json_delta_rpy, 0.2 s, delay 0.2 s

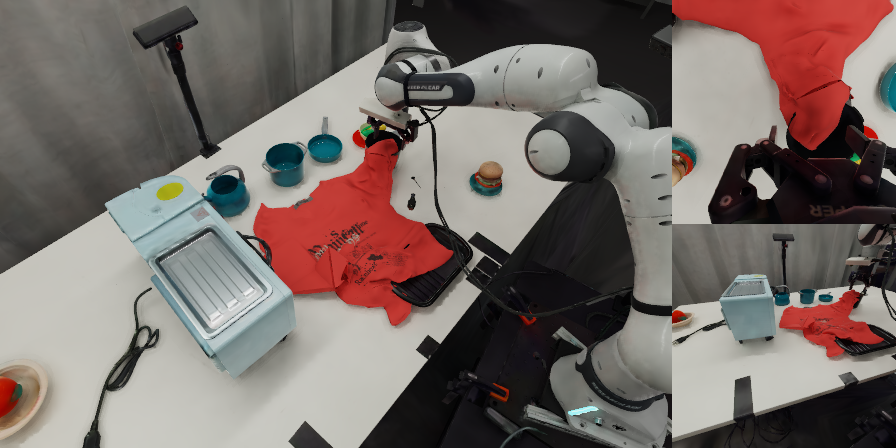R 681 -338 110, -1 1 -100, 100 2 -1, 88. Camera 334 481 893, 32 -50 -81, -83 -56 2

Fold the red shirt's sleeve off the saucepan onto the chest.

{}
